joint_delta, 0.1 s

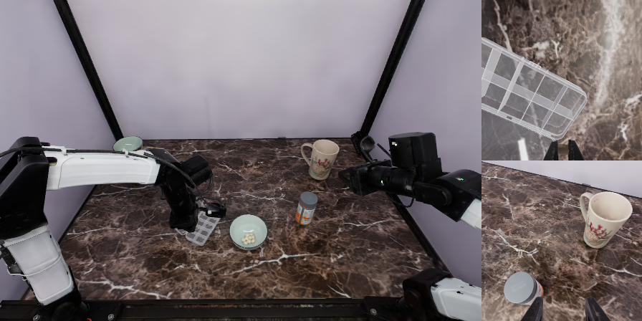R joints 25 49 43 -28 0 0, 278 -291 218, 76 31 -57, 37 -93 -1, 37. L joints -48 101 71 -56 3 36, 213 149 66, -1 -10 -100, -100 -10 2, 11. Camera -176 -1 655, 76 0 -65, 0 -100 -1

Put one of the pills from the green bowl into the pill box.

R500500500500500500499 L515490471530502521495
